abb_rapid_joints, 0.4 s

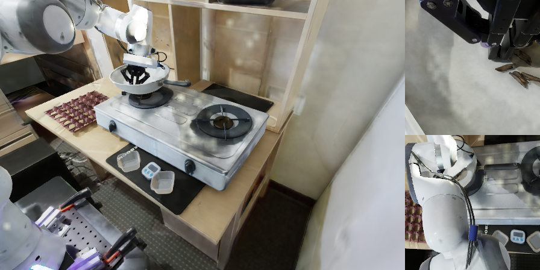R joints 26 46 -5 -69 20 105 -37, 634 328 153, -25 18 -95, 74 -60 -31, 12. Camera 101 -466 624, 61 44 -65, 58 -81 -1
MoveAbsJ [25.6,46.4,-5.3,-69.2,19.9,105.2,-37.1], vmax, fine, tool0;
g_MoveTo 11.8;

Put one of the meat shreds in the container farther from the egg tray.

MoveAbsJ [25.5,46.0,-5.4,-68.3,19.7,103.9,-36.9], vmax, fine, tool0;
g_MoveTo 6.2;
